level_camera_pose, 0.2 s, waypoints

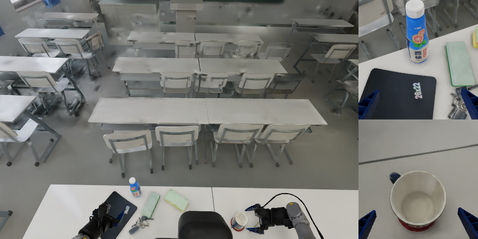R 448 1241 346, -70 71 12, 17 0 98, 100. L -349 1129 362, 29 59 75, 93 0 -36, 97. Camera 1361, 1 72 69, 100 -2 0
R612810337430571512517500598100 L413782341529559575593500464097

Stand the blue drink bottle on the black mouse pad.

R619801335431571513518500598100 L418786356529559575593500464091
